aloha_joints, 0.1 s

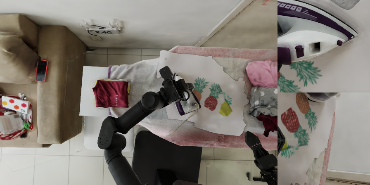R joints 65 -24 -38 -150 -35 19 27, 314 -275 153, 78 45 -43, 50 -87 -1, 0. L joints -49 41 -46 -99 163 12 82, 491 79 130, 4 -46 -88, 56 -72 41, 46. Camera 401 325 1089, 4 0 -100, 16 -99 0
[-0.852, 0.720, -0.796, -1.732, 2.847, 0.205, 1.430, 0.42, 1.136, -0.421, -0.662, -2.616, -0.602, 0.332, 0.465, 0.00]

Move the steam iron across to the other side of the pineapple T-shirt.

[-0.937, 0.635, -0.873, -1.760, 2.832, 0.085, 1.422, 0.01, 1.136, -0.421, -0.662, -2.616, -0.602, 0.332, 0.465, 0.00]
